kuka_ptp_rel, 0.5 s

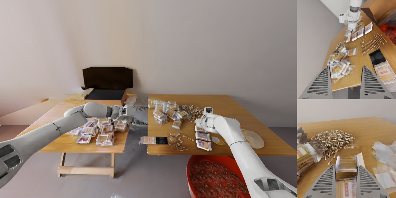R joints -30 -17 -4 -85 37 -51 -30, 734 -362 33, 74 -22 -64, -29 -96 0, 64. L joints 9 51 50 -83 -5 -18 -37, 652 44 160, 45 -77 -45, -71 0 -71, 95. Base. Camera 42 27 634, 87 1 -50, 0 -100 0

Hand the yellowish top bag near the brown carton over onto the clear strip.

R: PTP_REL {A1 0.11, A2 -0.33, A3 -0.19, A4 1.26, A5 -0.32, A6 1.01, A7 0.84}
R: GRIP(48.2)
L: GRIP(96.5)
